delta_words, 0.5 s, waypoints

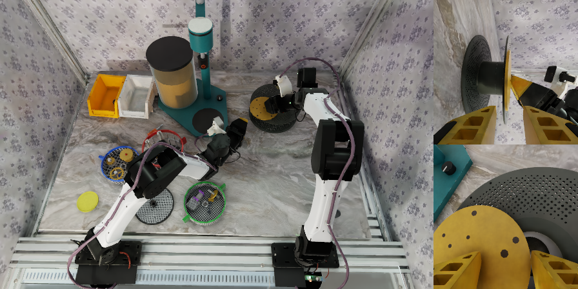R 203 797 615, -46 74 49, 84 19 50, 44. L 90 799 524, 56 8 83, 4 -100 6, 22. Camera 877, -1 88 48, 100 2 0

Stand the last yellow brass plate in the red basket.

R left 29 up 4 near 17 tipnear 1 tipleft 1 open 1 L right 0 open 1
